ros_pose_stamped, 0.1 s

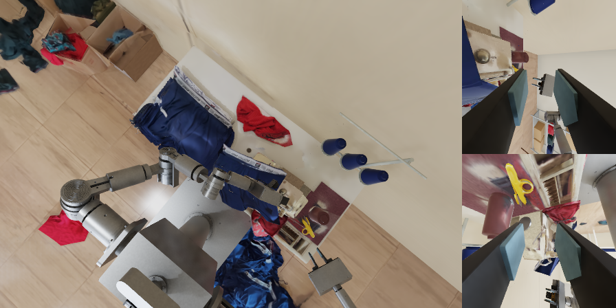R 357 -476 149, 31 70 -65, -92 40 -1, 34. L 440 -168 361, 26 -84 -48, 2 -49 87, 29. Camera 369 26 1308, 9 7 -99, 63 -78 0
right_pose: {position: {x: 0.3575, y: -0.4756, z: 0.1490}, orientation: {x: -0.497, y: 0.759, z: 0.227, w: 0.354}}
right_gripper: {position: 0.0340}
left_pose: {position: {x: 0.4400, y: -0.1677, z: 0.3606}, orientation: {x: 0.857, y: 0.074, z: 0.107, w: 0.499}}
left_gripper: {position: 0.0295}

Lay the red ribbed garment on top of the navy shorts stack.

right_gripper: {position: 0.0332}
left_pose: {position: {x: 0.4435, y: -0.1545, z: 0.3637}, orientation: {x: 0.864, y: 0.073, z: 0.107, w: 0.487}}
left_gripper: {position: 0.0303}
